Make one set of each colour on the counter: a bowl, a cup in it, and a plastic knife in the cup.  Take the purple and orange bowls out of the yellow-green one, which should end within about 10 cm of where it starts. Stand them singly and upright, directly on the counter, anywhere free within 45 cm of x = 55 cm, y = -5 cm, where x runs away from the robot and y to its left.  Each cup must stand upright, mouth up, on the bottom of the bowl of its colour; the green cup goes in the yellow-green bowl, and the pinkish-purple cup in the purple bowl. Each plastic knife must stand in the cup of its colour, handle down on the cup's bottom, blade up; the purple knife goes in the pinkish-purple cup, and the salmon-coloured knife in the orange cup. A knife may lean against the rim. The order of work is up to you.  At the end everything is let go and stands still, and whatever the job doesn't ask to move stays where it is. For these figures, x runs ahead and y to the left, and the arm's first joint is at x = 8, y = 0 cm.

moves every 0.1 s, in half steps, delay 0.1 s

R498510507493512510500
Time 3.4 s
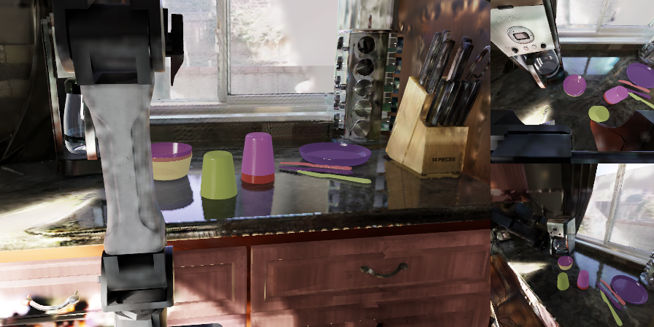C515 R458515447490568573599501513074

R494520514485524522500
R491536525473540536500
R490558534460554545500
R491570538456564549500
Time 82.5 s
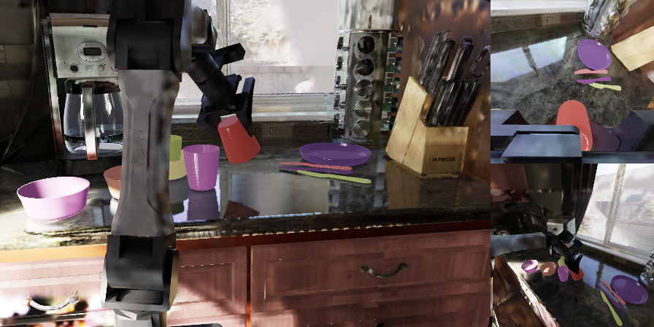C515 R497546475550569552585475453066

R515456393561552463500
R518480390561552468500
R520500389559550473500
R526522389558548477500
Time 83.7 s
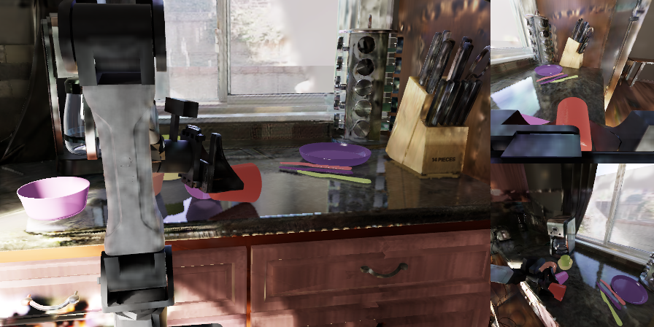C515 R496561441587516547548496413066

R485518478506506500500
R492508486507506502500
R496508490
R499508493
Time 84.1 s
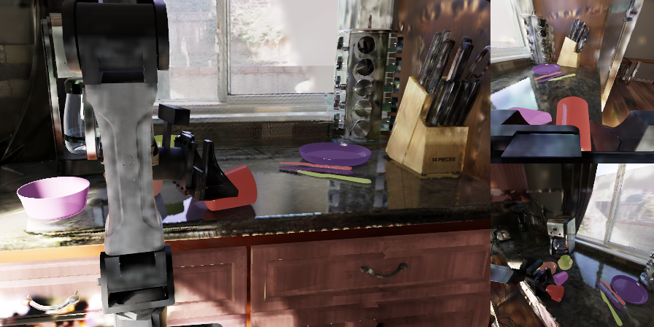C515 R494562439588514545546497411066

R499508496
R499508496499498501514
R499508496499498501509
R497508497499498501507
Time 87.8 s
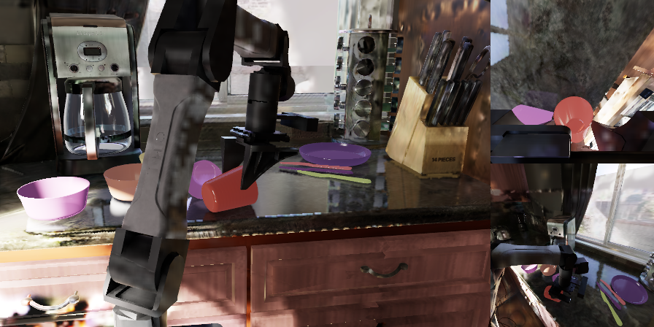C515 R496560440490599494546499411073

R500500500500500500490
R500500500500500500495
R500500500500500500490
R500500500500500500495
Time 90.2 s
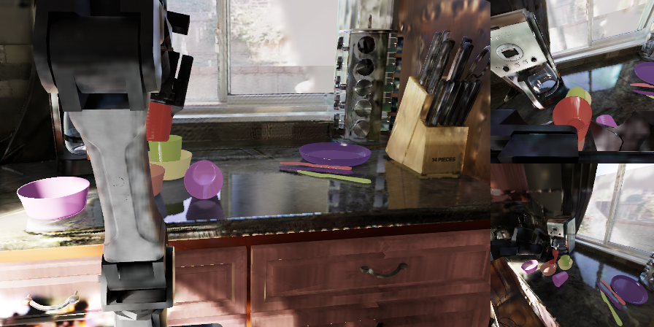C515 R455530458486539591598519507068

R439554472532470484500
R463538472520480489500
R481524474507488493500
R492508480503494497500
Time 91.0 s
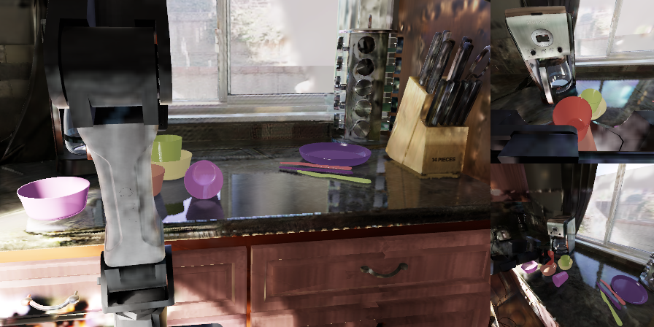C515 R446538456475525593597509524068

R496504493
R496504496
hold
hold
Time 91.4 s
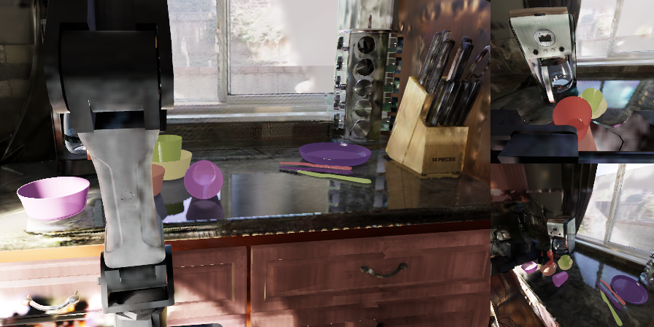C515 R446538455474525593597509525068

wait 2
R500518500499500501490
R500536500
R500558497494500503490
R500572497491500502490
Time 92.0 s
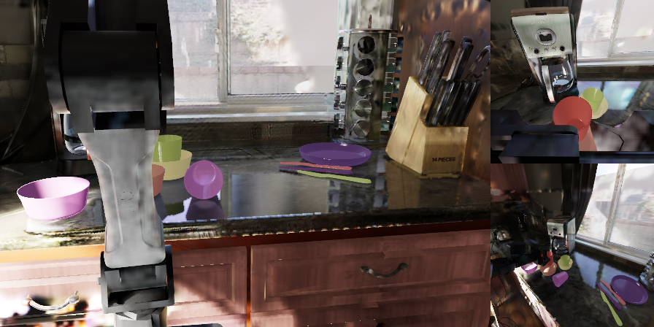C515 R445540454473523594596509525067

R500580500491500502490
R500586500490500501490
R500574500490500501490
R500558500490502501490
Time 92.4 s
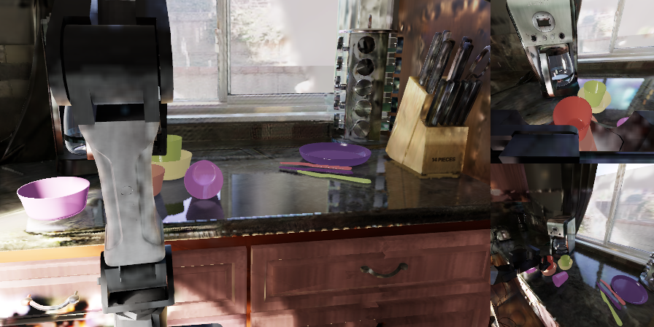C515 R445550454472523593596509526067

R501534501493502501490
R503522503493502501490
R503516503494502503490
R501516504494502503490
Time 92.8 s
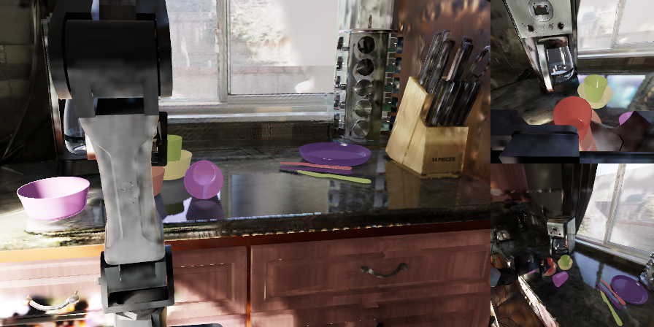C515 R445554454472524593596509526067

R500516503494502503514
R501518501493502501508
R501514501494502503507
R501508501
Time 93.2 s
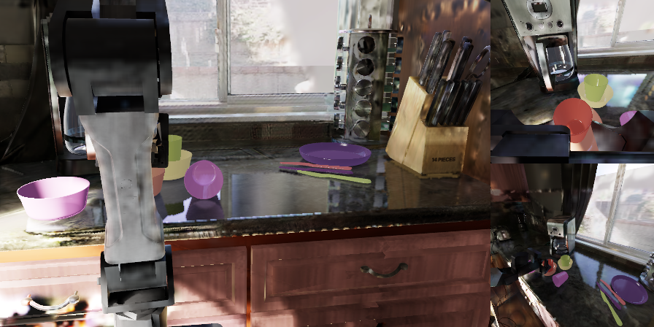C515 R445555454472525593596510526075

R503506500
hold
hold
hold
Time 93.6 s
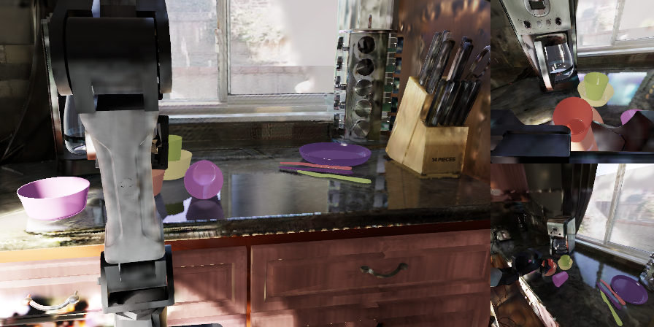C515 R445556454472526593596511526075

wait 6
R505490485
R507480469
R513448452
R515416445508500500500
R529412446513494485500
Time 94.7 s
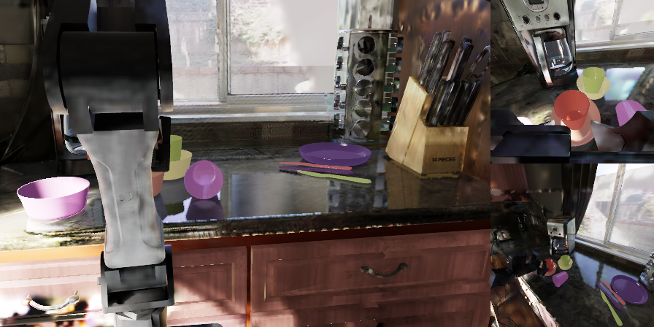C515 R447555447473531591596511524075

R540410452518486470500
R555428477526476449486
R558448495531466433486
R558474501529460422500
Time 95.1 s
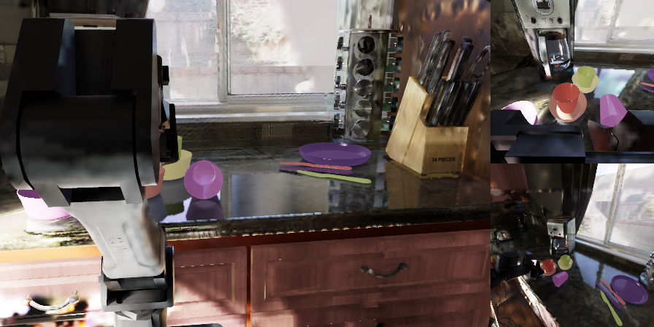C515 R456551438475535590596498527060

R555486501527454415500
R552484501530450412487
R548490499530446412490
R542494502532446413500
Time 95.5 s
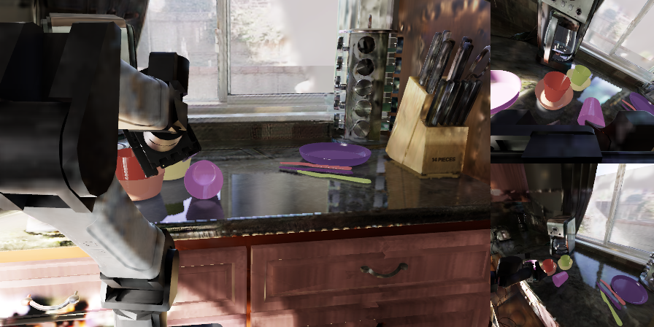C515 R468552438474538589582461541049

R538496506532444413500
R535494514533444415483
R535492520536444415486
R531490528537444417500
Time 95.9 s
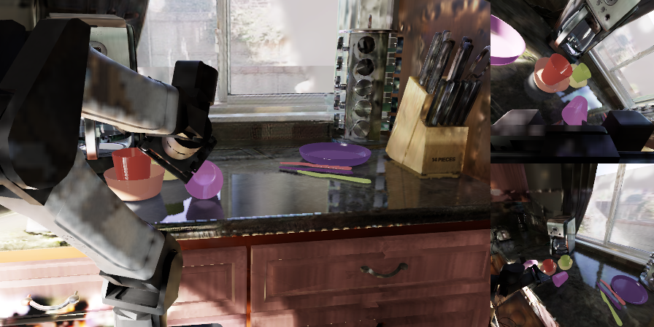C515 R478552439469539587550429549034

R531484534541444418505
R523480533541452429500
R517474533539458439500
R502474523529470457500
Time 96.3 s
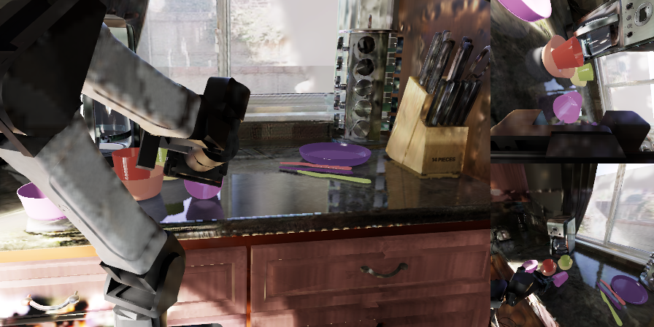C515 R485554443464538585512411544034

R495480513518480472500
R494474508515488484500
R497478508512492489500
R498480507509494492500
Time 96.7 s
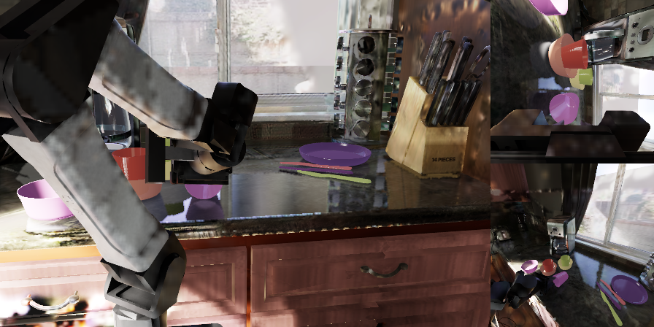C515 R485553445460536584498408539034

R500482506507496493500
R501484504506498495500
R503486506
R503488506
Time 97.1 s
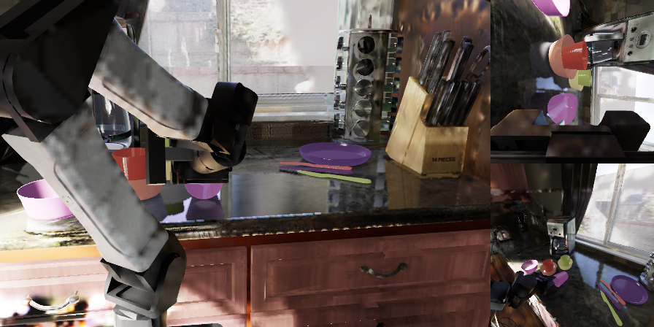C515 R485552445459536584495407537034

R501490504
R503492503
R503492503
R503492503
R503492503
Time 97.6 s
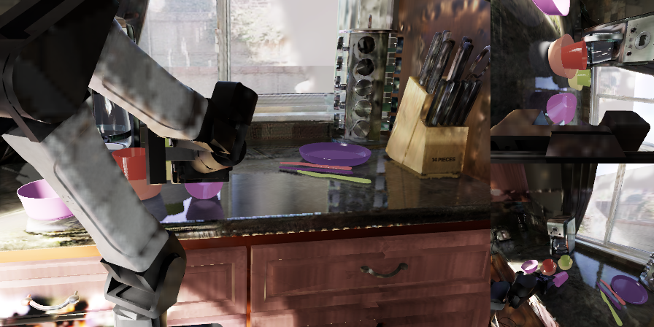C515 R485552445459535584494407536034

R501494501
hold
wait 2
R495502513501500501500
R489506526506500503500
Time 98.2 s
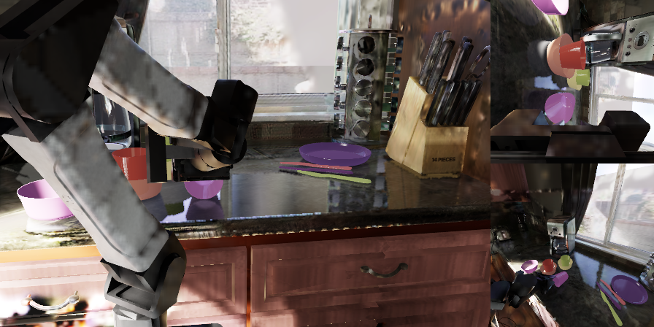C515 R485550446460534585493406534034

R485516533503502506500
R480536532497504511500
R482548525492506512500
R485556519490508512500
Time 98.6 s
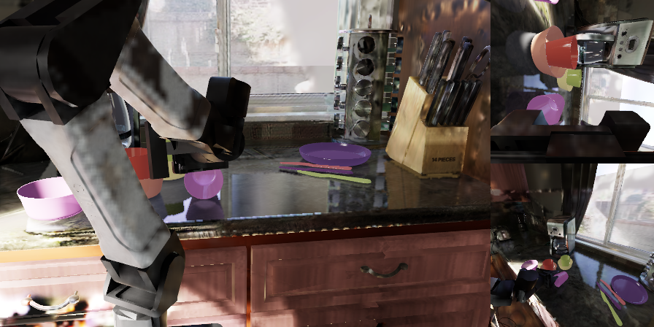C515 R484546453458526587490403524034

R489560502485508514500
R493560493483506511500
R496552487484506509493
R495548486487504507493
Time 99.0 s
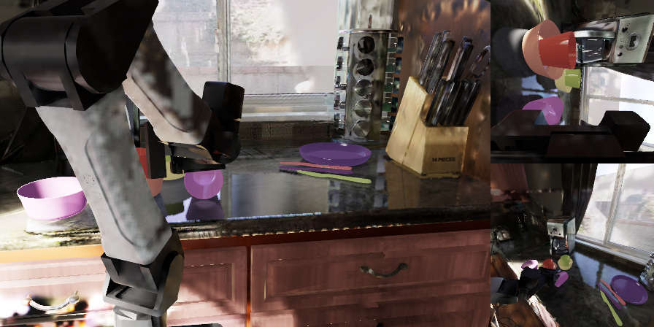C515 R483547456459524588493403524032

R495546486487504507487
R493546487487504507487
R493536490490502504489
R497522494494502503495
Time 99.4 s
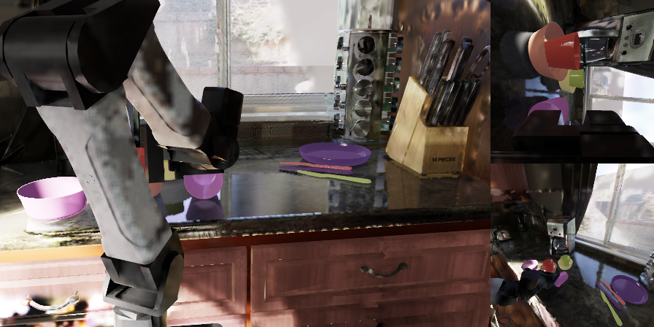C515 R482551455460527587495404527009

R499514496496502501494
R500506497
R499504499
hold
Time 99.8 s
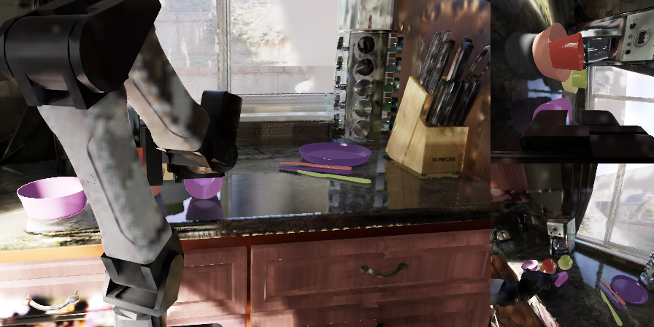C515 R482553455460528587496404529000

R500484500
R500464500
R498428504496500504500
R498394515495500507500
R489356521492502512500
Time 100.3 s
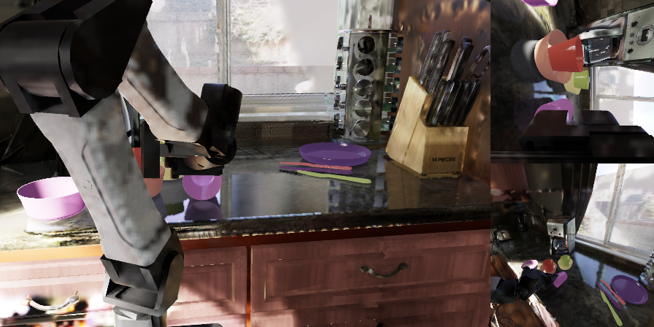C515 R481552453459534584500407538000

R481322523494502517500
R466310513489504521500
R457316501483506526500
R440344491472510531500
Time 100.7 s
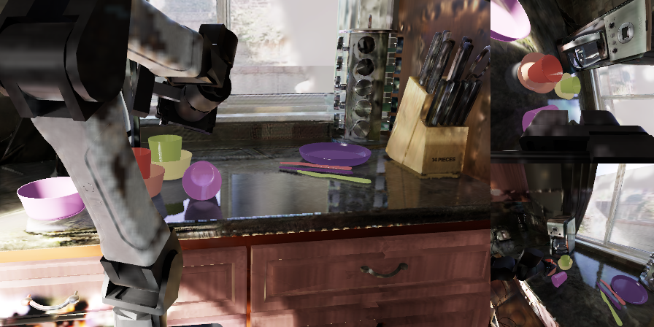C515 R476534454454544578512416554000

R431368487460514537500
R421404486448520538500
R417422487443524536500
R413444485441530530500
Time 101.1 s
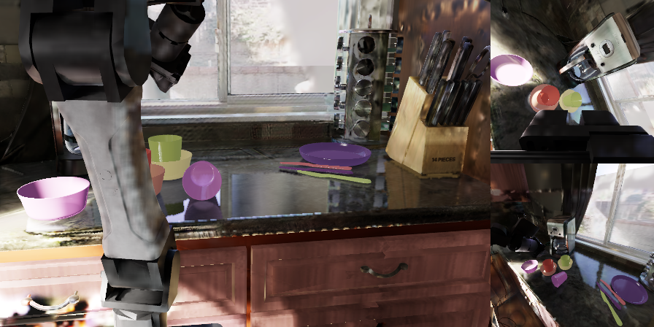C515 R461518449448557564527440575000

R411458484438536527500
R410484482437540520500
R409502484436544513500
R407534482436544502500
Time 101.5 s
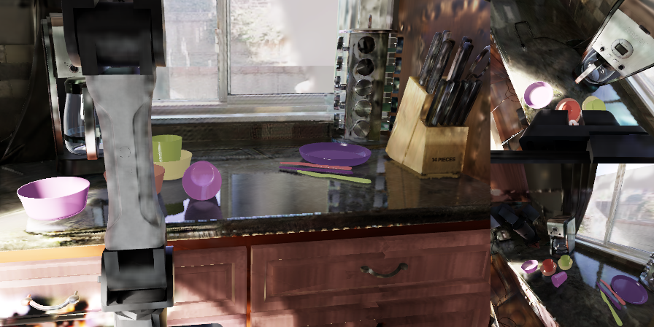C515 R444516444448573544541477588000

R407554485438546495500
R418572486444544486500
R427580491453542481500
R448562497468534483500
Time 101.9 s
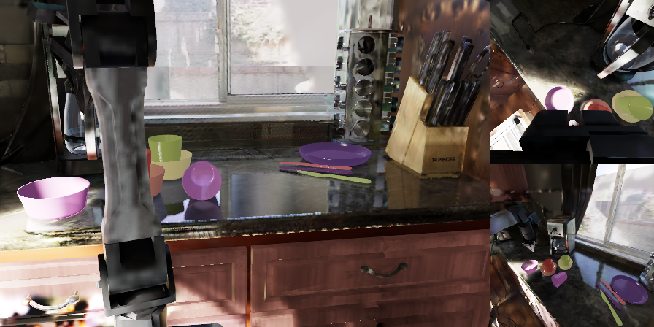C515 R428529440460589520556506583000

R462544500481526488500
R481510504493518495500
R493492507500512500500
R497488508504506502500
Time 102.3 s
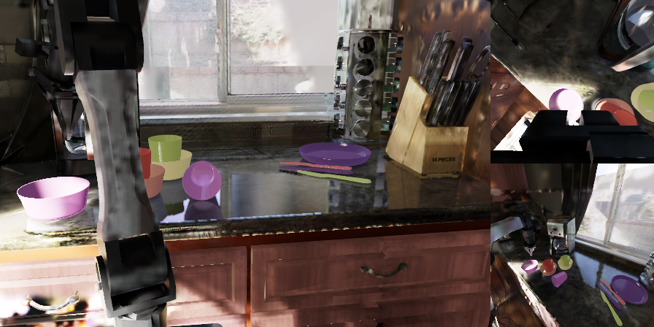C515 R421539438470595511565512575000

R497486511506502503500
R497486511506500503500
R495486510504500504500
R495486510504500504500
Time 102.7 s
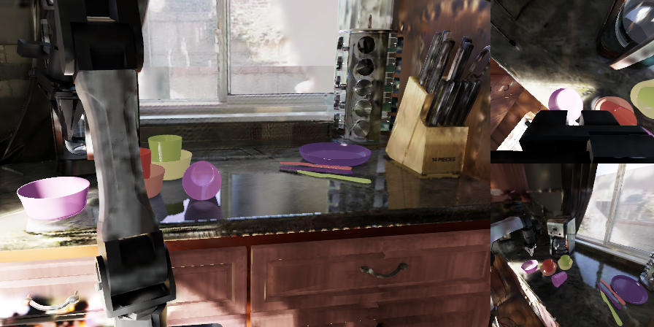C515 R422538438471595512567512573000

R495490507
R497496503
hold
hold
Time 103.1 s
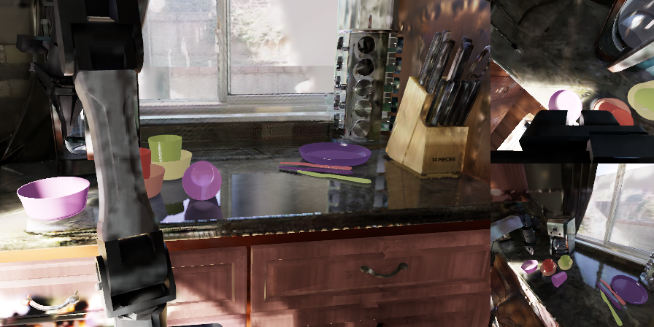C515 R421537439469594514567511574000

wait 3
R525494509503510500509
R552488520504518499509
R596482531506536495523
R627476535507546493514
R653476533508556488525
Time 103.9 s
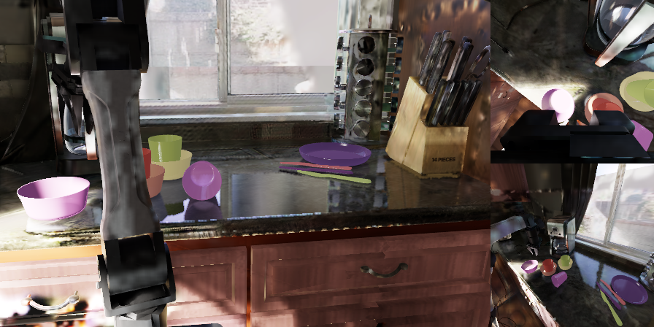C515 R430537443471594516575512565022

R663476526508558485515
R665490522503560483524
R662502522499558482514
R649526523491552481525
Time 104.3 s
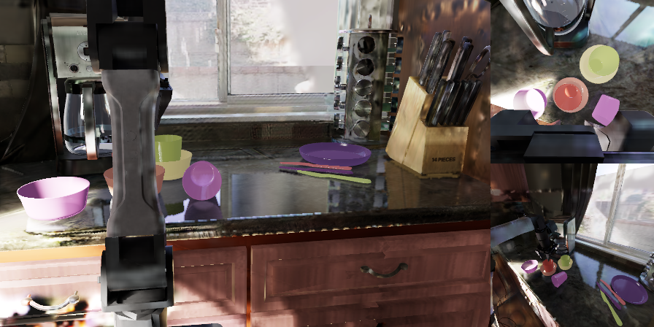C515 R456537450483596523592507537055

R635548525484548482515
R600560525481536485508
R573558517481526488500
R539530507489514491500
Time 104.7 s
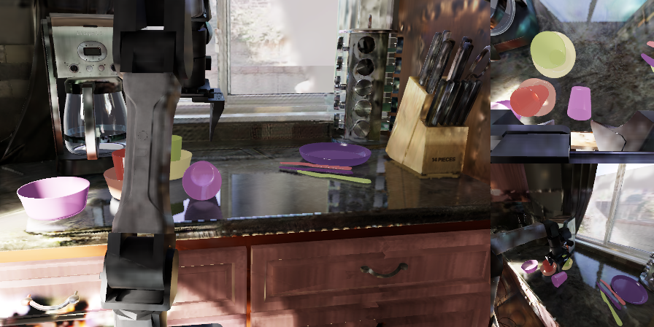C515 R476544454495598518599503513075

R521506502499506493500
R511494500502502493500
R510494499503502494500
R508494500503502494500
R510494499
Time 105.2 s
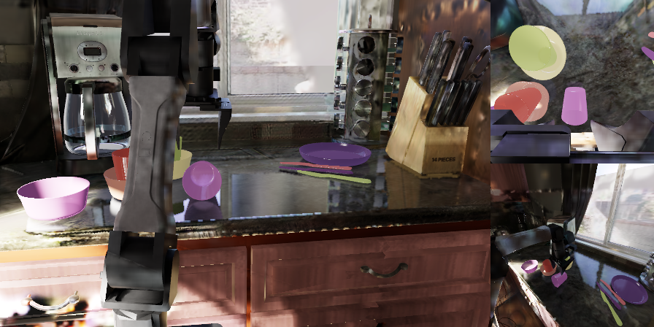C515 R478547455496599514599503510075

R507494499
R504494499
R503494500
R501494499
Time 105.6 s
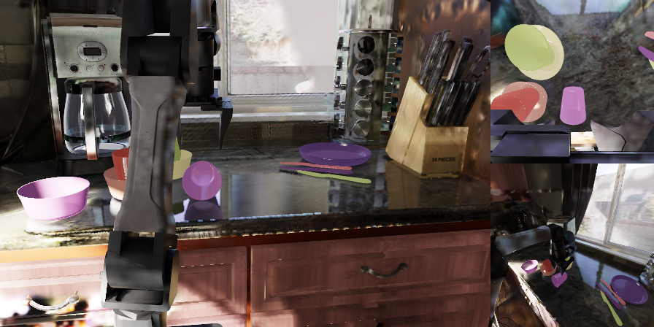C515 R479547455498599514600501509075

R500494500
R499496499
R500496497
R500496497
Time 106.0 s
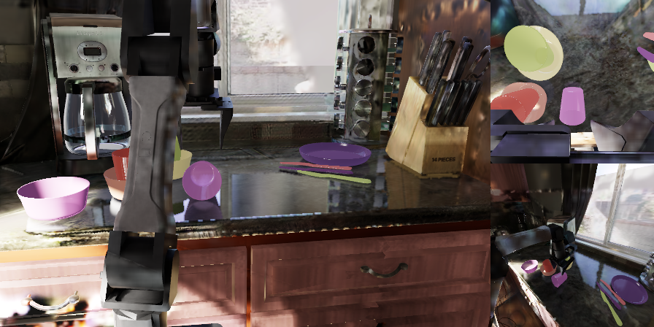C515 R479547455498599515600500509075

R499496496
R499500496
R499502496
R500504497
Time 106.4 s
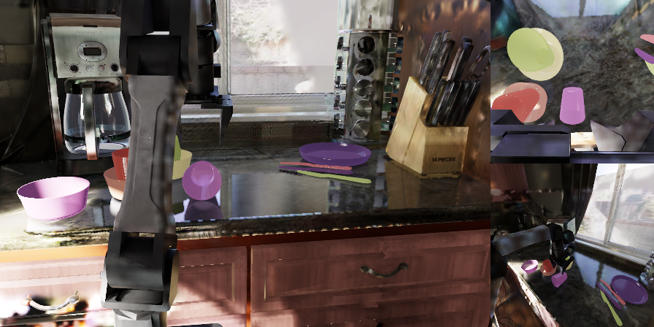C515 R479546455499599516600500509075

R499518499
R500532500
R499546501496500501500
R499552501493500501500
R499554501
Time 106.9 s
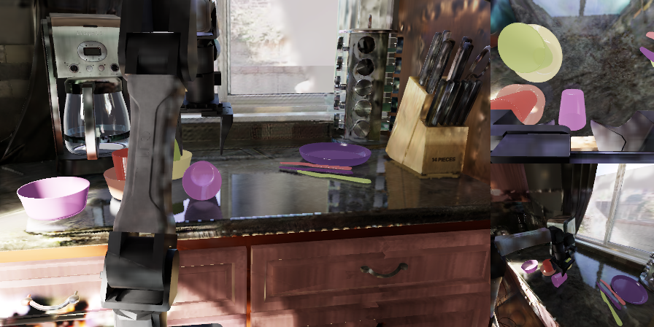C515 R480551455499599516600500509075

R498556504
R499552501
R497544500
R497528500
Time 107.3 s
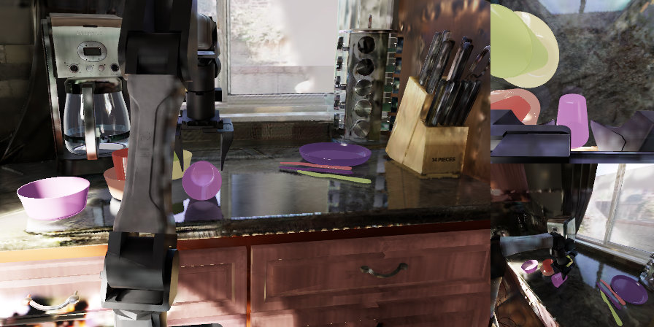C515 R480560456498599515600500509075

R497516500
R497508500
R497508500
R497508500497500500495
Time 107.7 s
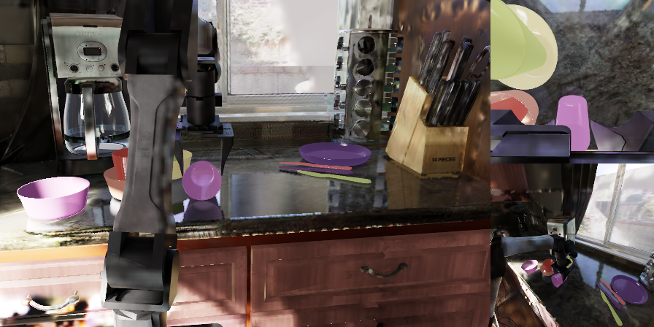C515 R480561456498599514600500509075

R497506500497500500495
R499506501499500501490
R499506501499500501490
R499506501497500500490
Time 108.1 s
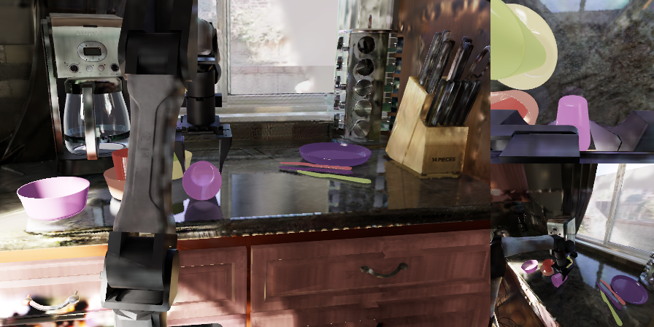C515 R480562456498599514600500508067

R499506501497500500490
R499506501497500500495
R499506501499500501495
R499492501499494501495
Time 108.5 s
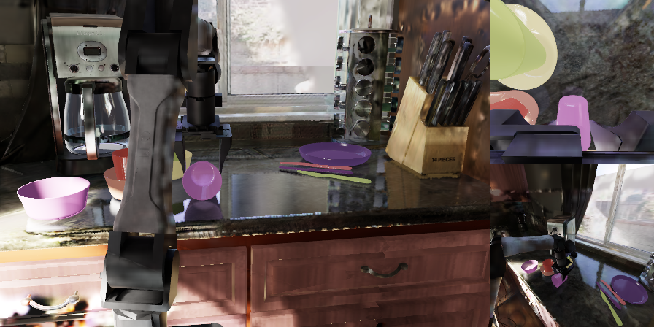C515 R479562456498599514600500508065

R499480501499488501505
R498478507500464500500
R499480514504440499500
R499486517506420500500
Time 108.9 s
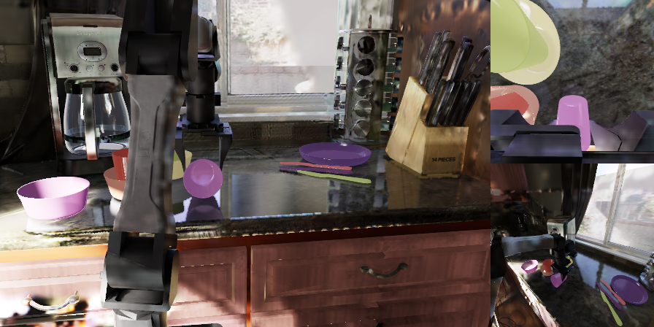C515 R480560455498599512599500515065

R495490515503408503500
R492492518503402503500
R492494521504400504500
R492496521504400504500
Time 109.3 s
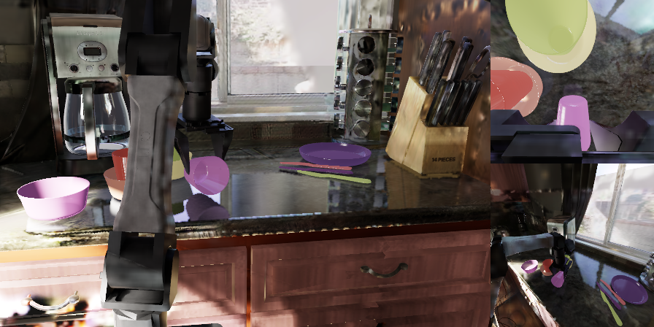C515 R481559455494599509585501553065

R492498521504398504500
R492500521507406505500
R491502522507414505500
R491510517504438504500
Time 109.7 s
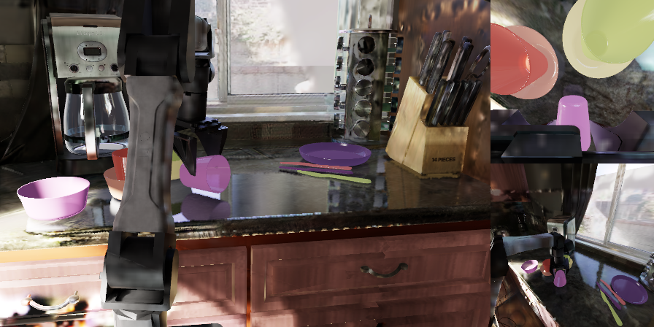C515 R481560457489599505554501584065

R490518510501460504500
R490518504498476504500
R490516498497486506500
R490512501498490504500
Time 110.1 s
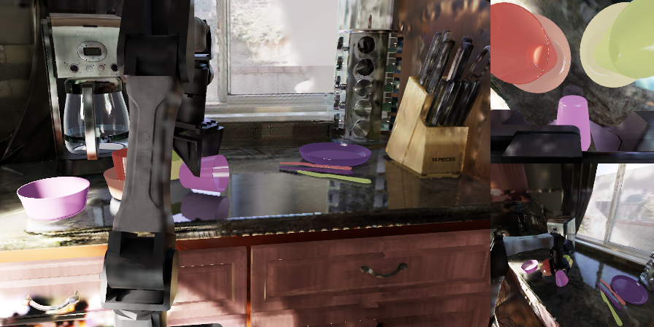C515 R481560458488599504537501593065

R490512498498492504500
R490512498498494504514
R492512500498494504510
R491506502498494504507
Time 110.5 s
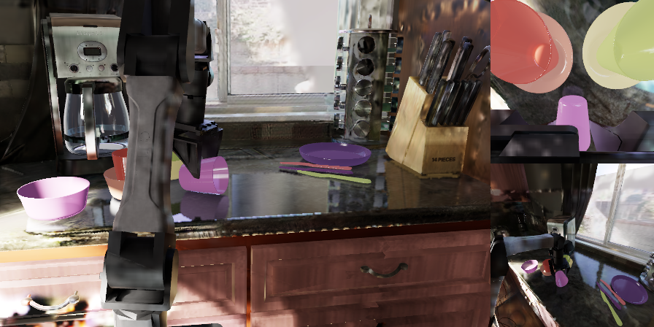C515 R481561458487599504536501593071

R493504501
R496504501
hold
R500476500504500499500
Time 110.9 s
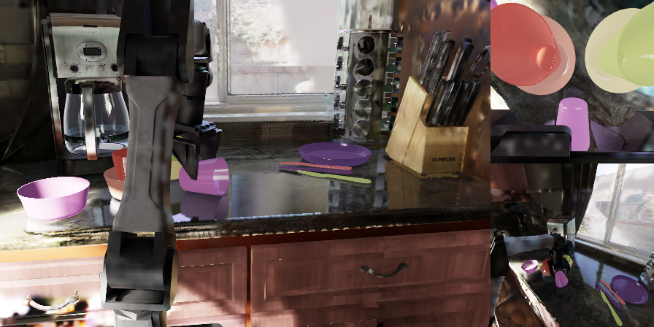C515 R480562458486599503533502594074

R501450499510502499500
R501414501517502498500
R502380509527502497500
R507382502525532501500
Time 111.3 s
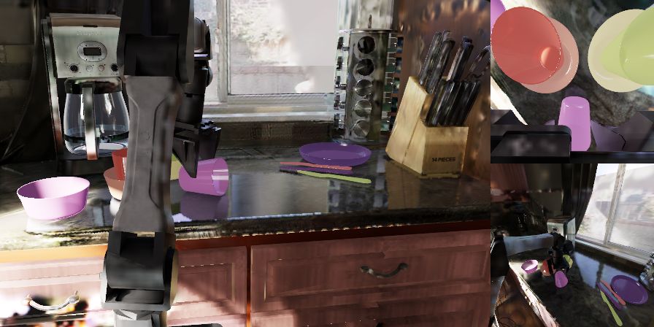C515 R480559457485599502533503594074

R509400483518562505500
R507432466507596510500
R509454459497620514500
R506464456491634517500
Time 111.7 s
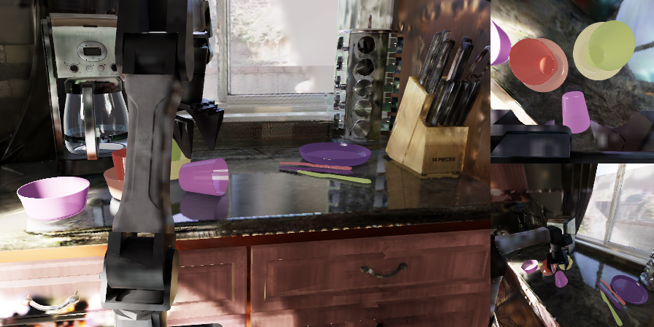C515 R479550456485599509556501583074

R500466459488640519500
R491466464488642519500
R486468470485644519500
R483468475484644521500
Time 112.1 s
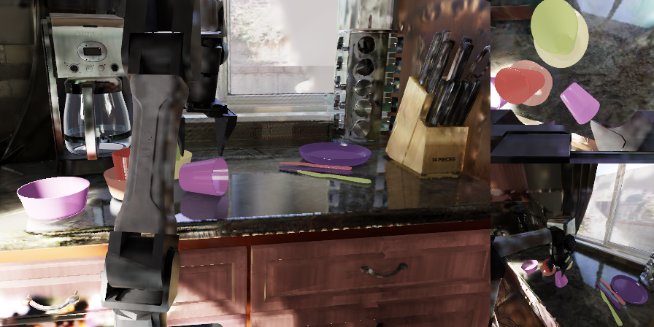C515 R480550451485598510594511531074

R482470481482646522500
R485470490481646520500
R487466498481646520500
R491464508481644520500
